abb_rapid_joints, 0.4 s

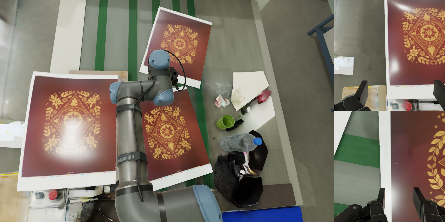R joints -84 -134 -63 -73 90 82, 777 -266 96, -1 -1 -100, -98 -21 1, 40. L joints -45 -52 -110 -85 70 41, 373 266 440, 51 1 -86, -1 -100 -2, 88. Camera 451 -201 923, 25 -15 -96, -5 -99 14
T_ROB_R: MoveAbsJ [-84.2,-133.8,-63.2,-73.3,89.9,82.4], vmax, fine, tool0;
T_ROB_R: g_MoveTo 39.8;
T_ROB_L: MoveAbsJ [-44.8,-52.5,-109.5,-84.5,69.5,40.7], vmax, fine, tool0;
T_ROB_L: g_MoveTo 87.6;

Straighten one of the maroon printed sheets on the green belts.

T_ROB_R: MoveAbsJ [-84.2,-135.3,-62.2,-72.6,89.8,82.4], vmax, fine, tool0;
T_ROB_R: g_MoveTo 39.5;
